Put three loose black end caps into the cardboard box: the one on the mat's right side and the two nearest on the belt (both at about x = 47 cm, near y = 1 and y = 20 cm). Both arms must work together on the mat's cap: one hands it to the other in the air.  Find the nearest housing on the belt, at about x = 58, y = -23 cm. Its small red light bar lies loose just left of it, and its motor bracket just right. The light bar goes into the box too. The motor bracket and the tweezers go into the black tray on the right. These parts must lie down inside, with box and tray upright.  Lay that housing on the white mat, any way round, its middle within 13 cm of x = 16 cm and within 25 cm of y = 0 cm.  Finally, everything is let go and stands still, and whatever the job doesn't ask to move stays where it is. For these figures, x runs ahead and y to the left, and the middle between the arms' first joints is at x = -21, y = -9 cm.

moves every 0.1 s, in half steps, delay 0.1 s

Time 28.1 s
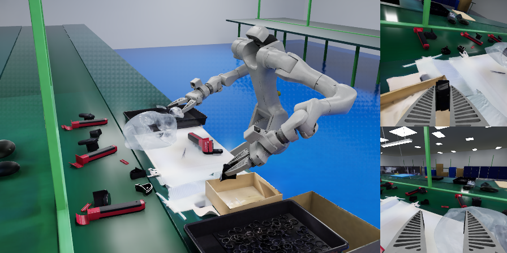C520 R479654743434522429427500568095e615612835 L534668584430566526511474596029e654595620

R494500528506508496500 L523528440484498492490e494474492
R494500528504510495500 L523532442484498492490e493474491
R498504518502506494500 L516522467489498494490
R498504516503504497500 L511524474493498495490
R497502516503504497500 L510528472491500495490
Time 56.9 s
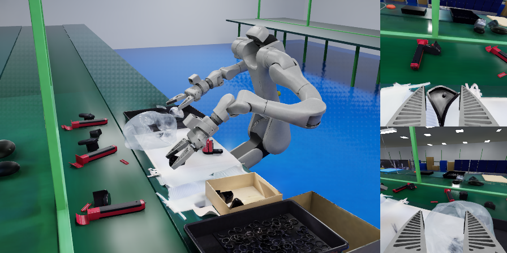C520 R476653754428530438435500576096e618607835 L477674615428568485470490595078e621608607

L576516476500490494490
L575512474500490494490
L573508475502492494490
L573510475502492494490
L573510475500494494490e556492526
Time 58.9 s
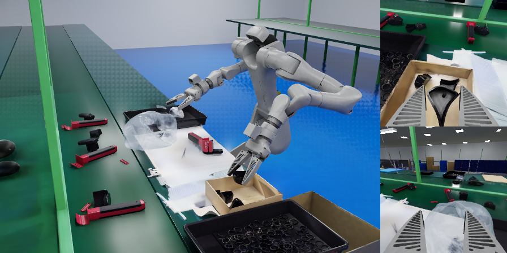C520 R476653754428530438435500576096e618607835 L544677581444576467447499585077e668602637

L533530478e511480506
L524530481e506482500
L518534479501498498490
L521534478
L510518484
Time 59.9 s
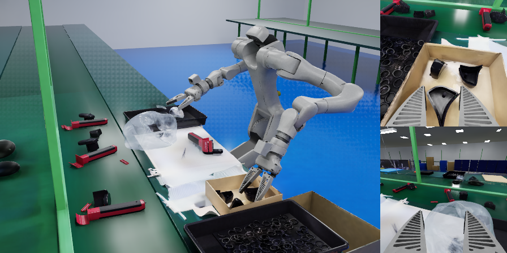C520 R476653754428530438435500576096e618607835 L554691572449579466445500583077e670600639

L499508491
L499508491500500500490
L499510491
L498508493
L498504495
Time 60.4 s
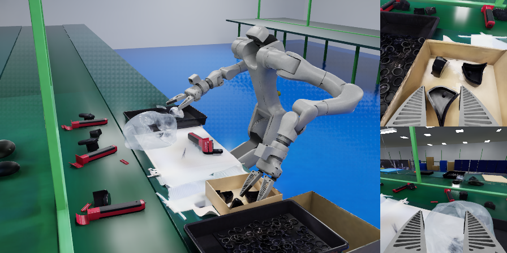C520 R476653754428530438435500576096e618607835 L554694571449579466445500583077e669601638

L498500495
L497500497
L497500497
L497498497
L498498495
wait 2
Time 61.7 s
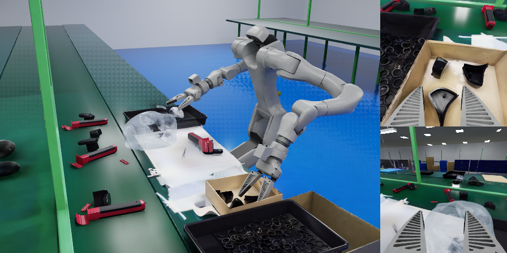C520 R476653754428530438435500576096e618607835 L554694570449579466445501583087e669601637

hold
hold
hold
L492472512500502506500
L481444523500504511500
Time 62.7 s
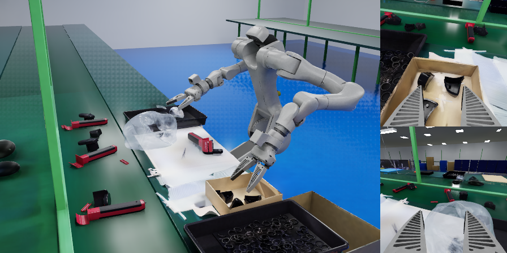C520 R476653754428530438435500576096e618607835 L544680579438572470452495587088e672600641

L437474541500512513500
L437476539500512513500
L434478542497512514500
L435482540498512512500
L433482540500512513500
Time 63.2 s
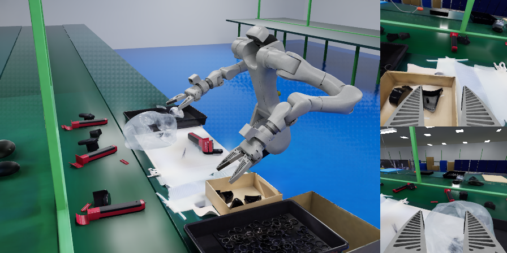C520 R476653754428530438435500576096e618607835 L529675590428566476461490591088e669603640

L433484540498512512500
L433486540498512512500
L433486540498512512500
L433488538498512512500
L433490538499512510500
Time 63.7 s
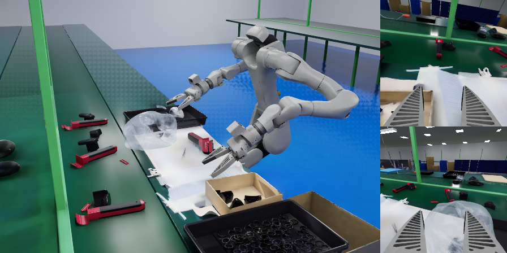C520 R476653754428530438435500576096e618607835 L514674601421559484471488595088e664608635

L433492538499514510500
L434492536497514509500e464526476
L433494538499514510500e463526478
L433492538499514510500
L434494536499514510500
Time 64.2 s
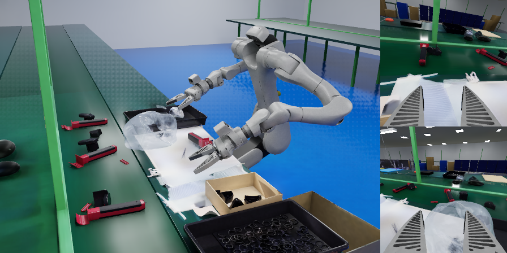C520 R476653754428530438435500576096e618607835 L500674610416554492482486597088e656613629

L435496539497516508500
L435496539497516508500
L435496539497516508500
L435498539497516508500
L435498539495518507500
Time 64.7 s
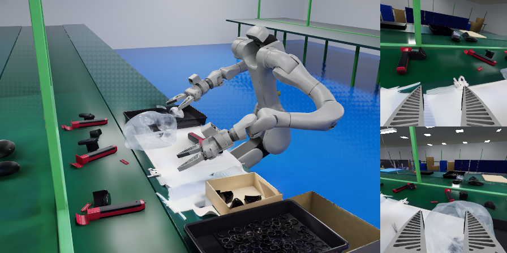C520 R476653754428530438435500576096e618607835 L484677623413550505497486599088e644617621

L436498537496518505500
L436496537496518505500
L436496537494518506500e437514480
L436496537494518504500e436516482
L435496539494518504500
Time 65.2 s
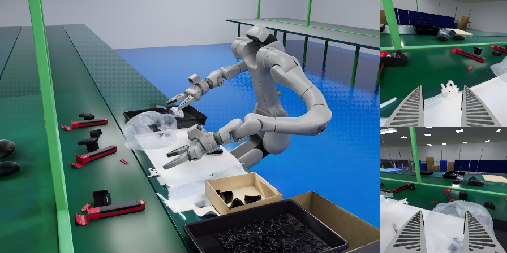C520 R476653754428530438435500576096e618607835 L470680634414548517513488598088e629619615

L438498537493518502500
L438498537493520502500
L436496537493520502500
L437496535493518502500
L437496539491518501500
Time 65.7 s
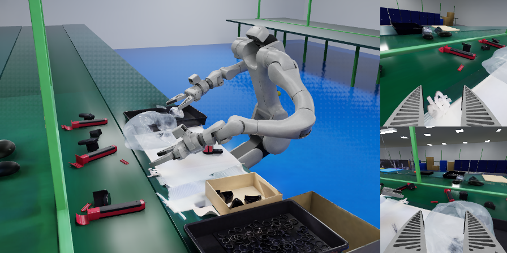C520 R476653754428530438435500576096e618607835 L457684646419550530530492595088e611622611

L437496541492520499500
L436496543492520499500
L437494541492520499500
L439496546492520497500
L437496546492520497500
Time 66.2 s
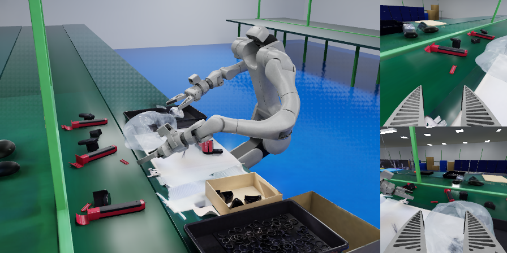C520 R476653754428530438435500576096e618607835 L444688658427555540546497589088e591623611

L436494547492520497500
L438494548493520495500
L460490530494512498500
L463488527494512498500
L469504534495514496500
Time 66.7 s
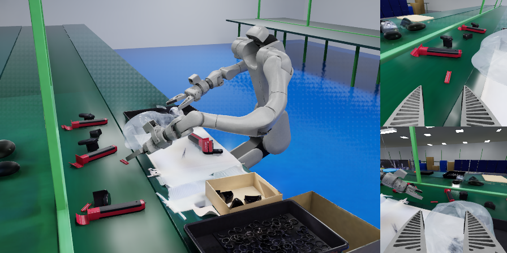C520 R476653754428530438435500576096e618607835 L433688667435560546558500581088e573621614

L465498534495512496500e441488523
L477492524498508499500
L485496524499506497500
L486502521497508497500
L486498522497508497500
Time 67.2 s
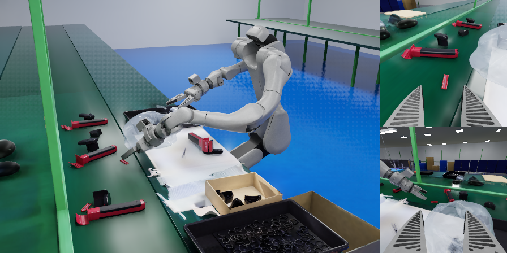C520 R476653754428530438435500576096e618607835 L428690673441564549564500577088e562618617

L485496518497506497500
L488498517
L492500512498504499500
L495502513497504497500
L493500514
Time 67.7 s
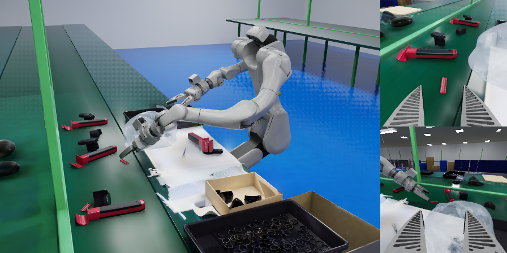C520 R476653754428530438435500576096e618607835 L425691677445567550568500574088e556615620

L493498514498504499500
L497502509
L498500506
L500498506
L500500506
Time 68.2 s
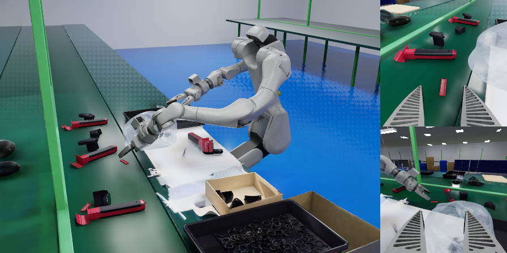C520 R476653754428530438435500576096e618607835 L424691678447568550569500573088e553614622

L500500506
L501500504
hold
hold
L490518511494502494460
L478532520489502490460
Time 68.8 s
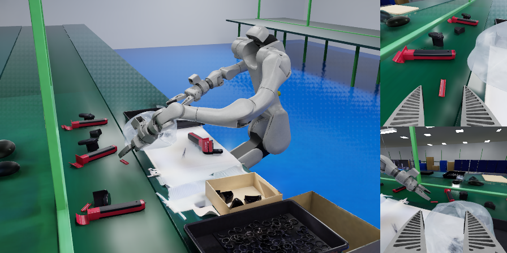C520 R476653754428530438435500576096e618607835 L424690679447568551569500572088e553614622

L479516518494500494465
L485514514499500497491
L488526509
L487524512
L490518511
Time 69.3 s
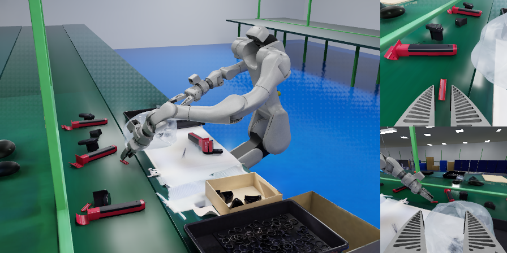C520 R476653754428530438435500576096e618607835 L420698682451573548570500572035e545612629

L493514508
L494512506
L493508502
L493506502
L493506502
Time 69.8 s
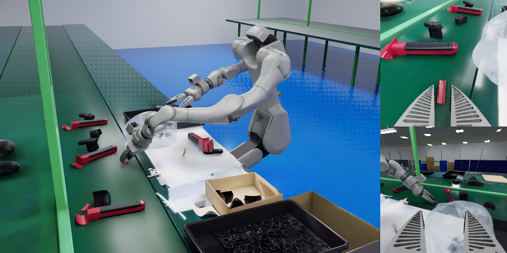C520 R476653754428530438435500576096e618607835 L419702684451573548570500571035e543612631

L494508504
L492510504
L496506501
L500500500
hold
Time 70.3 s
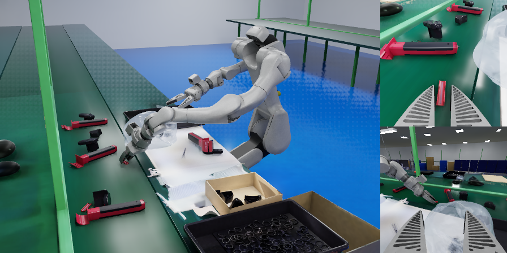C520 R476653754428530438435500576096e618607835 L418703685451573548570500571035e542612633

L506490496
L505494491
L502498494e501498496
hold
L499500496
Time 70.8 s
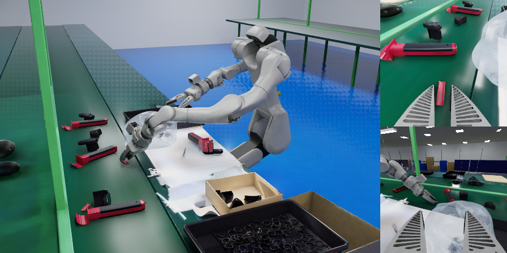C520 R476653754428530438435500576096e618607835 L419702685451573548570500571035e542612632

L499500496
hold
hold
hold
L508484490502500501500
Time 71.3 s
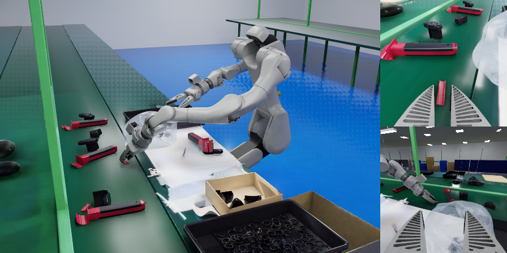C520 R476653754428530438435500576096e618607835 L419702685451573548570500571035e543612631

L515468482505500504500
L526448469506500506500
L537440462508498507500
L526466473505498504500
L515498488
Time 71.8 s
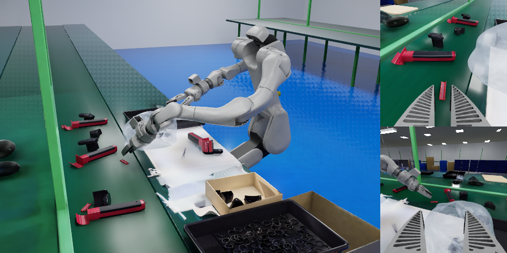C520 R476653754428530438435500576096e618607835 L423690679447568551569500572035e551613623

L504504499
hold
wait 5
L488514511495502496500
L477528522491502490500
L480516520492502493500
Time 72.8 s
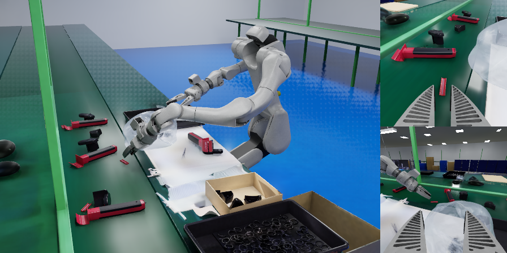C520 R476653754428530438435500576096e618607835 L423693679449570550569500572035e551613623

L483512517
L490522511
L489524513
L488518511
L488514509
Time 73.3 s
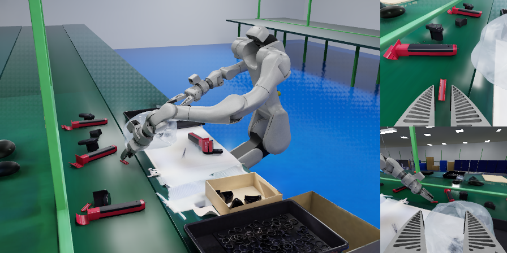C520 R476653754428530438435500576096e618607835 L420699683451573548570499572035e544612629

L492508506
L494506504
L494506504
L494508506
L494506504
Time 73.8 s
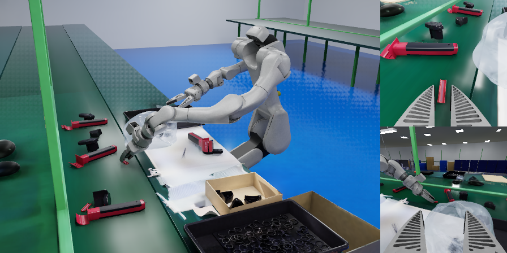C520 R476653754428530438435500576096e618607835 L419701684451572548570499572035e543612631

L492506504
L492508504
L494504504
L497500503
hold
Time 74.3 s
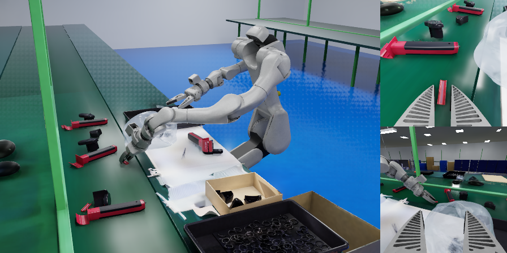C520 R476653754428530438435500576096e618607835 L418703684451572548570499572035e542612632

hold
hold
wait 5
L500500500500500500495
L500500500500500500495
L500500500500500500492
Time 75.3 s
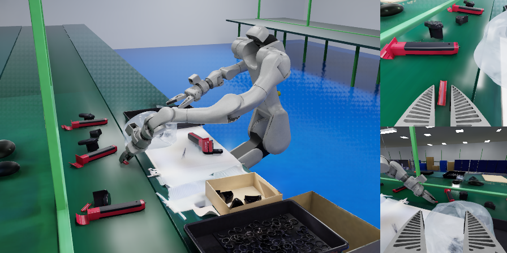C520 R476653754428530438435500576096e618607835 L418703685451572548570500571031e542612633

L500500500500500500492
L500500500500500500492
L500500500500500500492
L500500500500500500492
L500500500500500500493
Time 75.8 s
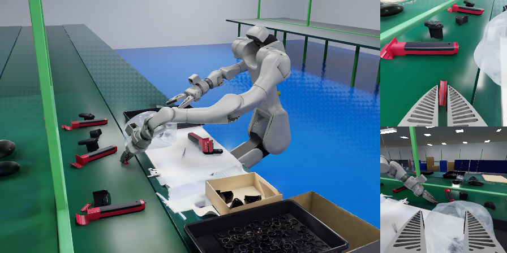C520 R476653754428530438435500576096e618607835 L418703685451572548570500571016e542612633

L500500500500500500494
L500500500500500500495
L500500500500500500495
L500500500500500500506
hold
